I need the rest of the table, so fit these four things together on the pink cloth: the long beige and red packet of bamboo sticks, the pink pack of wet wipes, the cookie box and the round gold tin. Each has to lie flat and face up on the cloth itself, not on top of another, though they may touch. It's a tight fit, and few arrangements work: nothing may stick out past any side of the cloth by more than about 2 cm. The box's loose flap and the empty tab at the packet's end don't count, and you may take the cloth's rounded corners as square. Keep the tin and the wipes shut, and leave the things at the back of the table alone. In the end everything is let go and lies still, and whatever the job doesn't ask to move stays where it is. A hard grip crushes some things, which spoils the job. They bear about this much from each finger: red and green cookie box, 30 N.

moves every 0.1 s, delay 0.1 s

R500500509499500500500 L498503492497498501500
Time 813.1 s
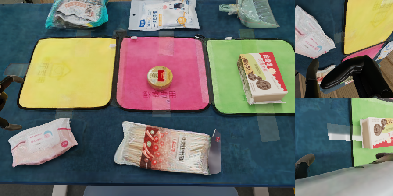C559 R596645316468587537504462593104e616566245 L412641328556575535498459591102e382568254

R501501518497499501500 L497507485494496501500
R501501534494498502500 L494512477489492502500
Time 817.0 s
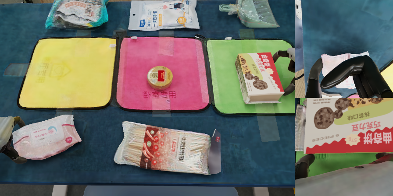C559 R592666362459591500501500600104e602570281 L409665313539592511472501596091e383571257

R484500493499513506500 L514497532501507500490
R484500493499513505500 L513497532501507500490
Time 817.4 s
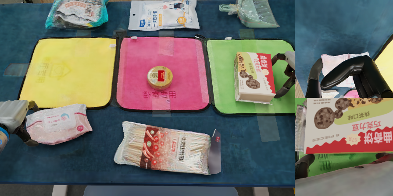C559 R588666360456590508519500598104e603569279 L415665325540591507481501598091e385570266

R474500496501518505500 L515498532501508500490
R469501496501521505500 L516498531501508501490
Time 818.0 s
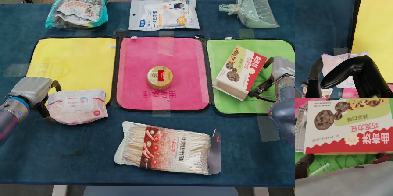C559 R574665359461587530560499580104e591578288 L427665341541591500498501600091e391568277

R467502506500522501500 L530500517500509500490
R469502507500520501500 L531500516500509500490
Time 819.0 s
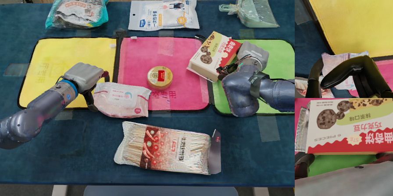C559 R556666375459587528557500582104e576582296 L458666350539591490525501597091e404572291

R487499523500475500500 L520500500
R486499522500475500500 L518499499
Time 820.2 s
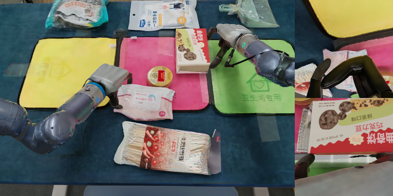C559 R544666388450587501504501600104e579584294 L474666348539592490526499597078e414576296

R498501500 L501502497499500500480
R497501499 L500502497499500500485
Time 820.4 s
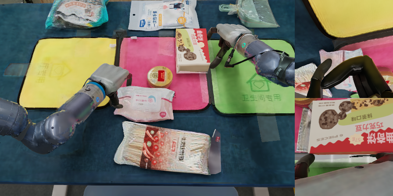C559 R544666388450587501504501600104e579584294 L474666348539592491526499597066e414576296

R498500499 L500502497499501500492
L500503496
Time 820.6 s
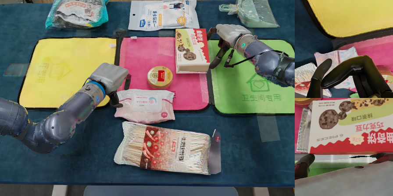C559 R544666388450586501504501600104e579584294 L474666349539592491526499597051e414576296

L500503497
L499502497
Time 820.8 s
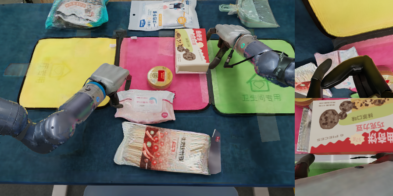C559 R544666388450586501504501600104e579584294 L474666348539591490526499597051e414576296

L499502498
L499502498
L499502498
L499502498
R506493500501499500500 L499493500
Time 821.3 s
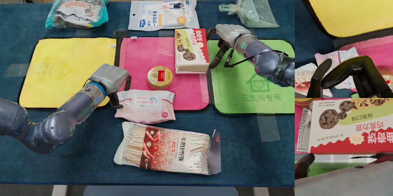C559 R544666388450587501504501600104e579584294 L474666348539591490526499596051e414576296

R512485499 L499485502
R516472489502493498500 L504475498502506501540
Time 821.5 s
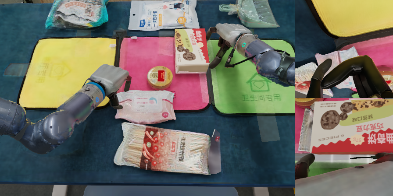C559 R544664388450586501502500600104e581583293 L474665347539591489527501596051e413575297

R514463479504487496500 L509469493504511502540
R496466468506482494500 L512479481506517503534
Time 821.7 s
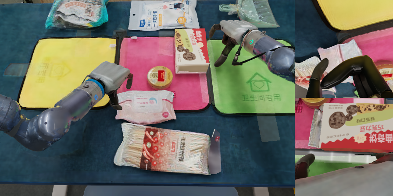C559 R546660386451587500498499600104e585580292 L475662346538591487529501596065e413572297

R478474460507478493500 L514490472507521503517
R465485458507476493500 L513498468506523504509
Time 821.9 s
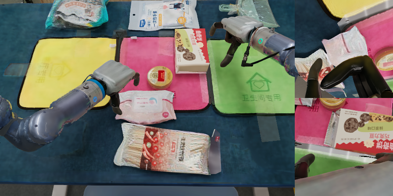C559 R545652378456590497482495598104e594574287 L479657340534593486544497590092e410568297

R466491463507476493500 L512497472507522504500
R468496469506479494500 L511497475507522504500
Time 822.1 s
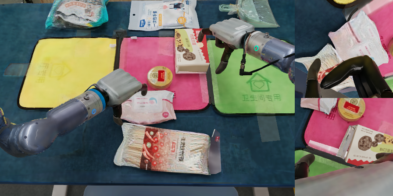C559 R537649370462592494464491593104e598574284 L481657333529594484559496581095e409568296

R472499474506481494500 L512497475507523504500
R469500473506479493500 L511497477507523504500
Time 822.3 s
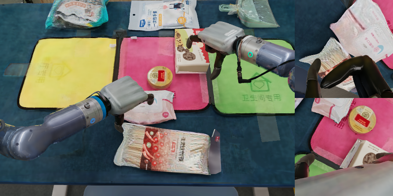C559 R531648364466594492451489587104e599574283 L484657327524596483571494570096e408567295

R467499473509476491500 L511497477507523504500
R464499472508476492500 L511497478508523504500
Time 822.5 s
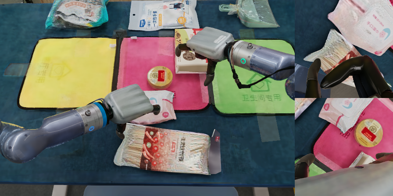C559 R524648359473596492438489578104e597571286 L487657321519597483582494557096e407566295

R464501471508475492500 L512497478508523504500
R462501470508475492500 L512498476508523504500
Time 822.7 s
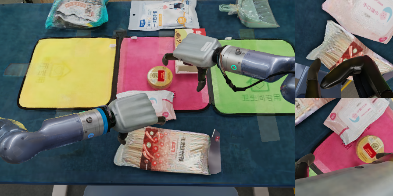C559 R517649353479598493425489565104e594567289 L489657315514598485590494543096e408564296

R461502468508475493500 L513498476508523504500
R457506465507476493500 L514499473507523504500
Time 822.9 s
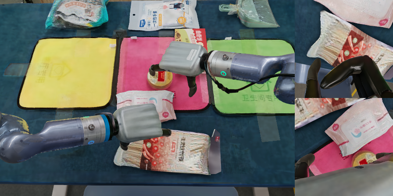C559 R509649347486599496414490550104e590565293 L491657310509599488596495527096e410563297

R454510463507476493500 L516499472507523503500
R457516465505479494500 L516500471506520502500
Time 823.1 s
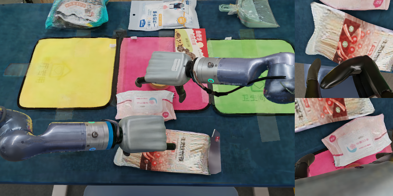C559 R500650341492600499406493535104e585563297 L494657304504599491599497511096e413562299

R463521469504483495500 L516501471505517502500
R478521480503489497500 L513503478503512501500
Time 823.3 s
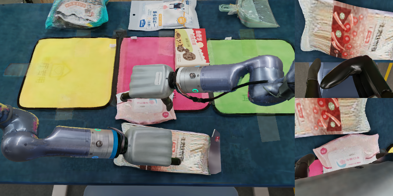C559 R492653334496600502402496521104e579565300 L497658297501600494600498498096e415562301

R488520489501494498500 L510505486502508501500
R496512497 L505503496502504500500
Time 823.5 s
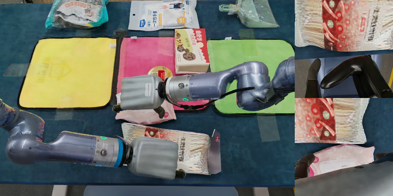C559 R488657331498600504401497514104e575567301 L499659293500600495600500490096e417563302

R497504498 L502500500
L501498504
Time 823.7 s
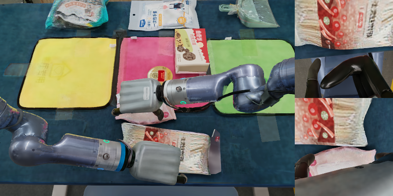C559 R488659331499600504401498513104e574568301 L499660291499600496599500488096e418563302

L501498503
L502498504
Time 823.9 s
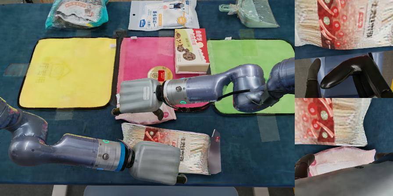C559 R487659331499600504401498513104e574568301 L499660291500600496599500488096e418564302

L502498504
L501498503
L501498502
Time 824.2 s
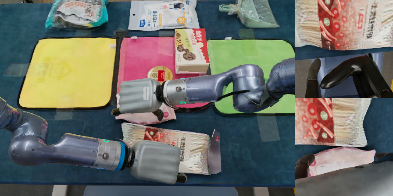C559 R487659331499600504401498513104e574568301 L499660292500600496599500488096e418563302

hold
hold
